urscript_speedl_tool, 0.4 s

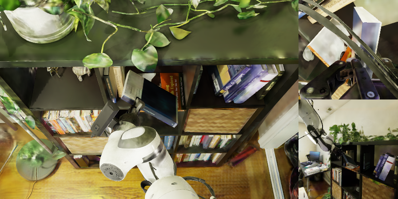R -46 959 467, 15 50 85, 53 -77 36, 26. Camera 1518, 0 89 45, 100 0 0

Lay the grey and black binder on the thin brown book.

speedl(in_tool([-0.063, -0.093, 0.131, -0.47, 0.26, -0.62]), a=5)
rq_move(254)
